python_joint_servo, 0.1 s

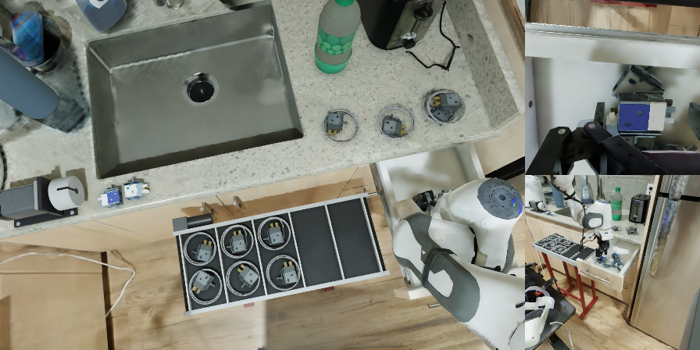R joints -15 32 -2 -122 1 153 58, 541 -162 -92, -2 1 -100, 97 23 -1, 78. Camera 444 181 850, 26 5 -97, -4 -100 -6
arm.servo_j([-0.266, 0.558, -0.031, -2.125, 0.026, 2.670, 1.009])
arm.gripper.move(0.078)

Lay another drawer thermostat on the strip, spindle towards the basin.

arm.servo_j([-0.258, 0.560, -0.041, -2.133, 0.021, 2.697, 1.029])
arm.gripper.move(0.077)
